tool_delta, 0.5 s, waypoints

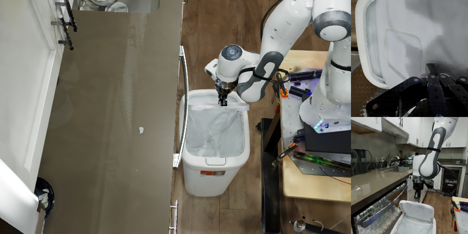R 202 1549 863, 0 100 0, 1 0 -100, 0. Camera 1403, 1 89 45, 100 -1 0

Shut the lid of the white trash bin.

R501554556501501500500
